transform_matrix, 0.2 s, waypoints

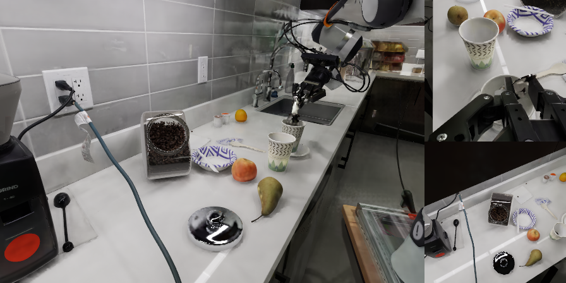R 293 -473 182, 44 69 -58, 85 -52 3, 24. Camera 363 493 413, 23 -89 -40, -96 -27 3
matrix: 0.286 0.851 0.440 0.293 0.505 -0.524 0.686 -0.473 0.814 0.026 -0.580 0.182; gripper: 0.024

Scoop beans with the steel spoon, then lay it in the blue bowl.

matrix: 0.419 0.844 0.335 0.299 0.658 -0.536 0.528 -0.470 0.625 -0.001 -0.780 0.227; gripper: 0.000
